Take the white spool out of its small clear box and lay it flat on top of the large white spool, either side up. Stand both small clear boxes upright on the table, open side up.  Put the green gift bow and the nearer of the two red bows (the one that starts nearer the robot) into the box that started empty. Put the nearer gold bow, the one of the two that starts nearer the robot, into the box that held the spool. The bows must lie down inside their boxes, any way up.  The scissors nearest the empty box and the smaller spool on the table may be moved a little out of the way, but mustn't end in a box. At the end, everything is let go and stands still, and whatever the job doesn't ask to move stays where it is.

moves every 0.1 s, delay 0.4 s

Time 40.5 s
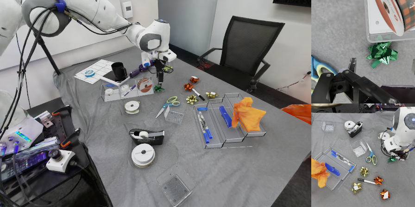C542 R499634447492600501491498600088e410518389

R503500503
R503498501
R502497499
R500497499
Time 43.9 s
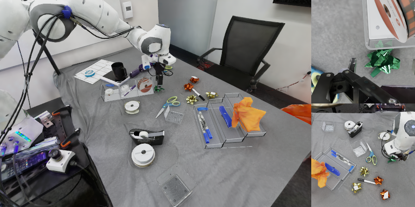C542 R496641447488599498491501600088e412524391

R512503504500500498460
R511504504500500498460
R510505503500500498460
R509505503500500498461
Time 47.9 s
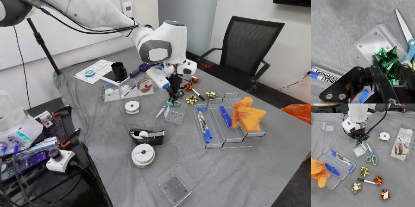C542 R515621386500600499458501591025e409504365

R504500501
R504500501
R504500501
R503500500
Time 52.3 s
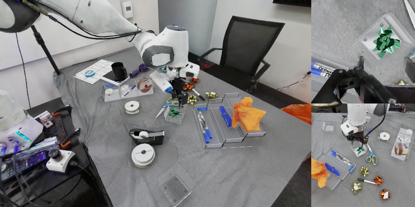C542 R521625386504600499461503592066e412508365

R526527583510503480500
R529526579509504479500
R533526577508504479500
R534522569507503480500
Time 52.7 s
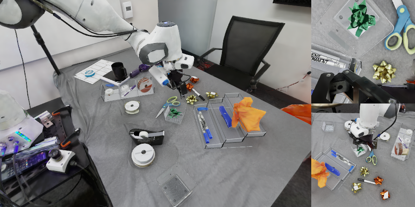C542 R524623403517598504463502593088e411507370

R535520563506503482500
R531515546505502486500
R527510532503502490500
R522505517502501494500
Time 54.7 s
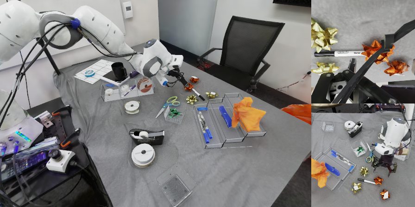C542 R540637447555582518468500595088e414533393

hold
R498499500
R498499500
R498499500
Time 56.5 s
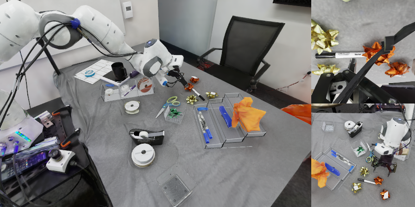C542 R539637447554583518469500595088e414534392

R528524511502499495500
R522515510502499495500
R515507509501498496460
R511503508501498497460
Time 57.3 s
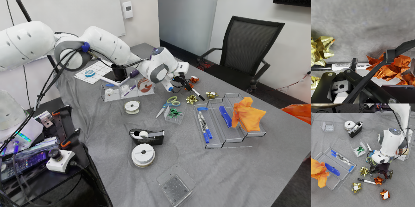C542 R547648448554583517470500595080e416553391

R505495503501499498480e499505500
R504496502501499498490
R503486501500500498492
R503476501500500498492
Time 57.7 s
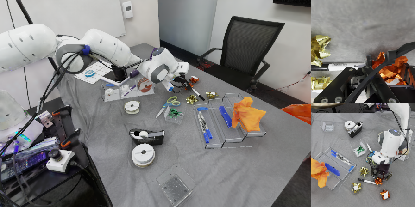C542 R548649449554582517469500595039e416555391

R499453494500500501492
R496431487499499503490
R484420465496499509490
R471419447494498515490
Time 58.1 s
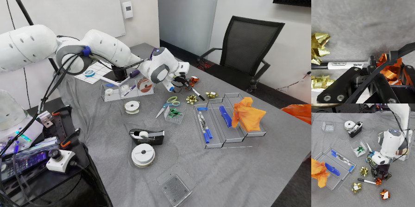C542 R548648449554582518469500595032e416555391

R457435428493497521490
R446451417492497523490
R439470412492496524490
R436483411492496524490
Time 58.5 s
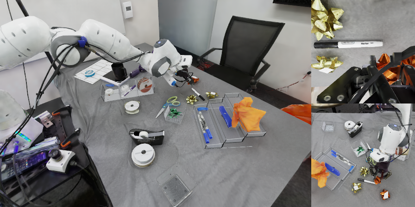C542 R551635445552583517468501595032e417545389

R437490412492496523490
R440492413492497522490
R447490422493498520490
R453489431494498517490
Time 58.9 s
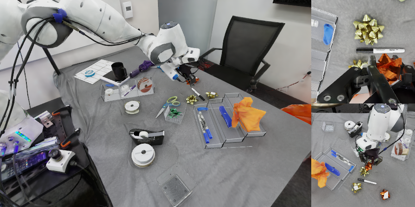C542 R542623421532594510466501594032e416522378

R463487450496499512490
R472488465497499508490
R481488481499500504490
R487488491
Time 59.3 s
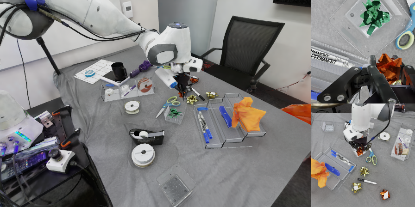C542 R528625395509600503462501592032e414513369

R490488496
R492487497
R493487497
R494488497
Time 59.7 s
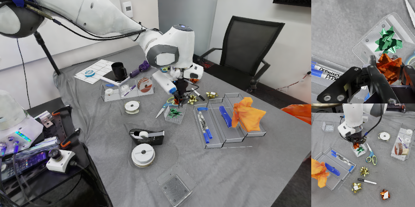C542 R522625384499600500460500592032e413510365

R495492497
R497497497
R499501497
R501503499
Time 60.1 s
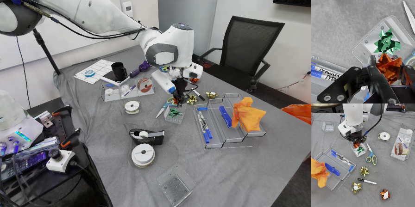C542 R520623384499600500460499592032e413509364

R503504500
R505502501
R505502502
R505501502
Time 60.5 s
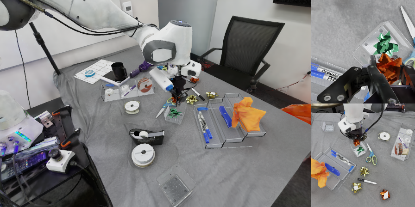C542 R518621383499600500460499592032e411506364

R504502502
R503502501
R502502501
R502502501
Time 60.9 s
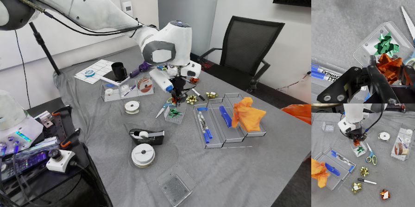C542 R519621383499600500460500592032e411506364

R502502501
R502501501
R502500500
R502500500
R503499500
R502499500
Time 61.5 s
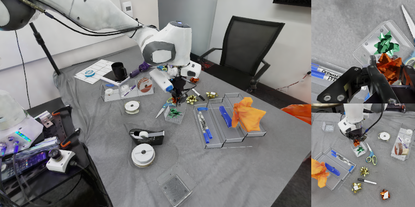C542 R519621383500600500461500592032e411506364

hold
hold
hold
hold
hold
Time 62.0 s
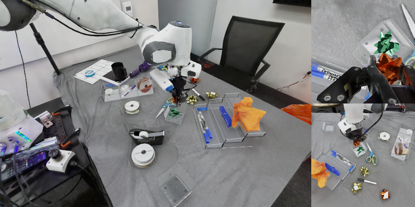C542 R519621384500600500461500592032e411506364

R499510500
R499520501
R499536502
R500548503
R501546503
R502539503
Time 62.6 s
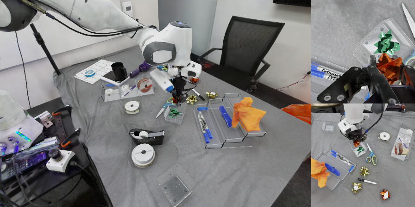C542 R519622384500600500461500592032e412507364

R503522502499501499534
R504508501499501499534
R504500500499500499533
R503497500500500499523
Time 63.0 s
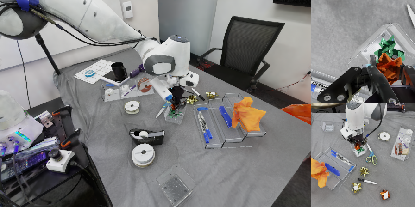C542 R518635384499600500461499592032e414512365

R502498499500500499513
hold
hold
hold
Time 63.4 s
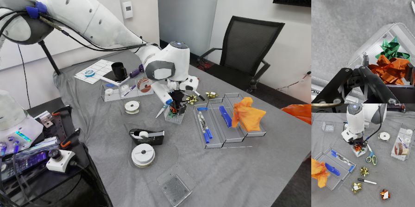C542 R519639385499600500462500592057e416515366

hold
hold
hold
hold
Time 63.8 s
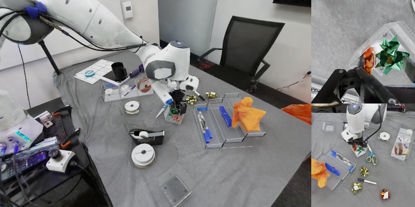C542 R519638385499600500462500592065e416515366

hold
R498492499
R498483499
R498462500
R497443500
R497438505500501500500
R496440509501503499500
R501458523502509494523
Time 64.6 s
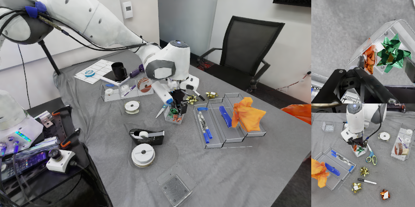C542 R520637385501600500462500592065e415514366

R506477535503513490522
R515499552504518484520
R524515562504522479510
R528530563503522478500
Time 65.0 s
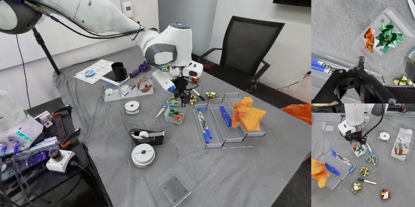C542 R524621386505600500464502593067e412509366

R531541561503522479500
R529545551502518482500
R530543541502515485500
R528532528501510489500
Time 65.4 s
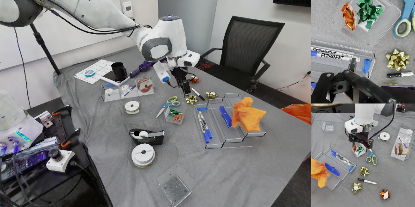C542 R531618400523597502482502598088e411508372

R525522519500507491500
R520511510499504494500
R515504505499502496500
R510500503
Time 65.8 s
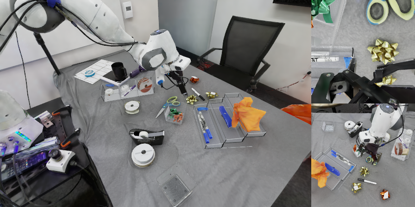C542 R535629415538593500499500600088e412517384

R508499501
R506499501
R504500501
R503501502
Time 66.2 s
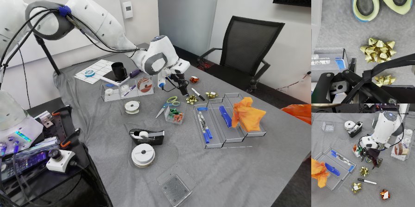C542 R540635419544590498505500600088e413525389

R501502502
R500502501
hold
hold
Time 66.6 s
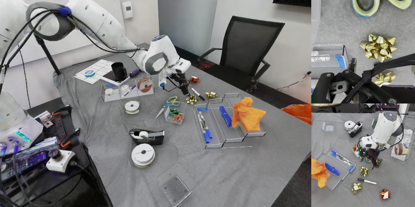C542 R541635419545589498505500600088e414526389

hold
hold
hold
hold
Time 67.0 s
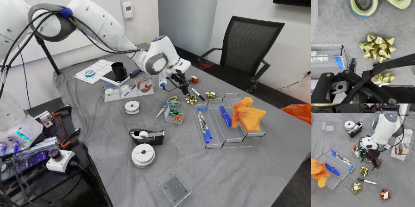C542 R542635420545589498505500600088e414527389

R502506499
R505513499
R512527498500501502500
R518539497
R520538497
R519533499502500501500
R515521501
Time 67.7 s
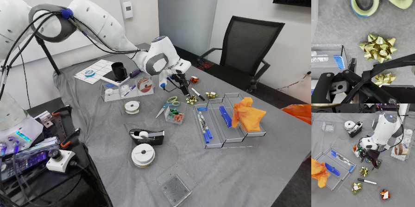C542 R542636420545589497505501600088e414529389

R510510503
R507503504502500501460
R504500504502500502460
R502500503502500502460
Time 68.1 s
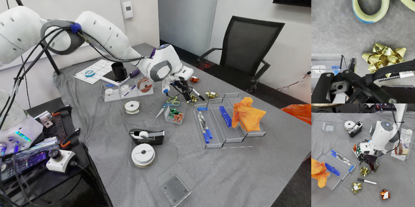C542 R545645418544590495505503600088e417538389

R501501502502500502460
R501502501502499501460
R500502500502499501470
R500502500501499501480
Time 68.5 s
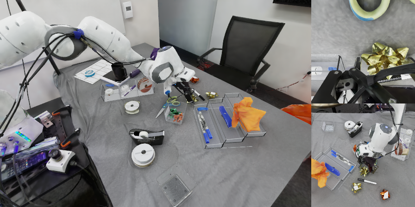C542 R547648418545589495506502600074e417543388

R499502500500499501490
R496495500500499501492
R493489499
R491465491500500502500
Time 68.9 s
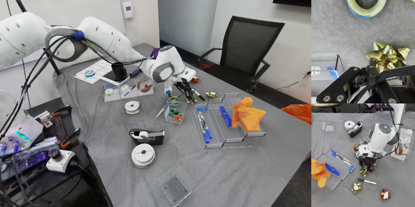C542 R548647419544590497506500600033e418543387

R489442483500500503500
R481427463500501506500
R471422447500501509500
R460432430500502512500
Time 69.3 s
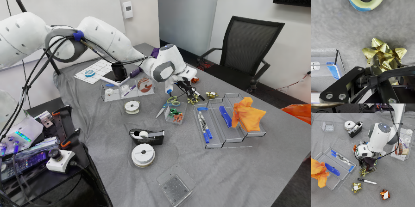C542 R549645419544590498505500600024e418542386

R452444421500502513500
R447465415501502514500
R444480414501501514500
R444491413501501514500
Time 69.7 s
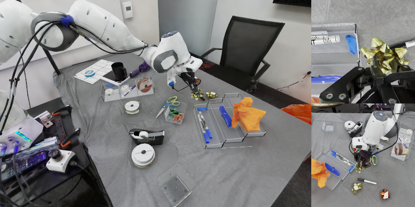C542 R551627410542591498507499600024e417529382

R445496413501501513500
R447497414502502513500
R449496415502502513500
R451495416502502512500
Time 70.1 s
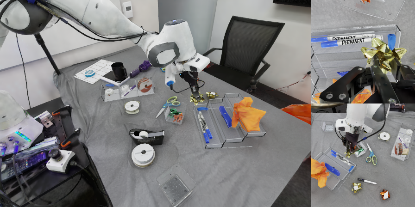C542 R543616384531595497509500600024e414513371

R453494417502502512500
R454496417502502511500
R456498418501502511500
R458503418501502510500
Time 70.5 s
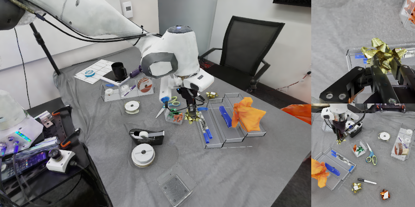C542 R533617356519598498511500599024e411506359

R460506417501502508500
R465509423500502506500
R470512428500502505500
R477512447500502504500
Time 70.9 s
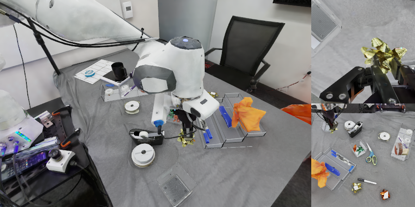C542 R523617329507600499513500599024e409504348

R485510463499501503500
R492506481
R496502492
R497500497
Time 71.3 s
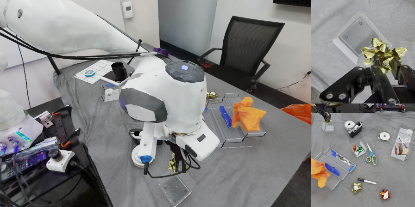C542 R513619305501600501515499599024e408504340

R497499498
R497499498
R497499498
R497499498
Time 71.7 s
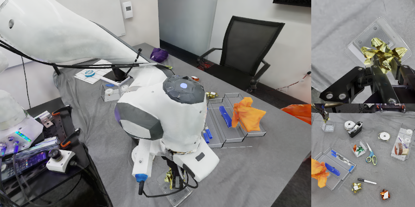C542 R511622299500600501515499599024e408506337

R497499499
R498499499
hold
hold
hold
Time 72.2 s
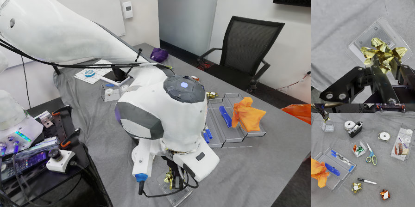C542 R511621298499600500515500599024e409506337

hold
hold
hold
hold
hold
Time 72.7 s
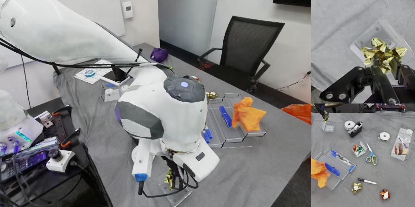C542 R511621298499600500515501599024e409506337

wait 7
R500510500
R501521500
R503538499
R507552497
R511553496
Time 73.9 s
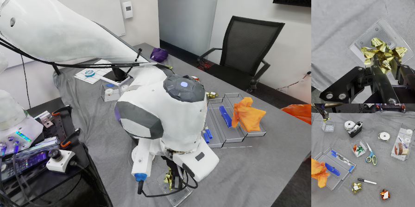C542 R510621298499600500516500599024e409506337

R514549495500501497500
R516533495500501496540
R518518495500501496540
R518508495500501496539
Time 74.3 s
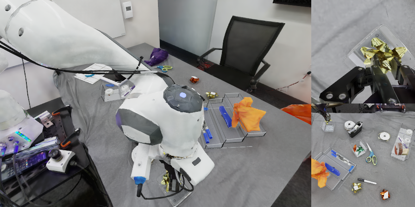C542 R508629299497600500516500599024e410509337

R517504495500501496529
R516505496500501496520
R514506496501501497510
R512507497501500497500
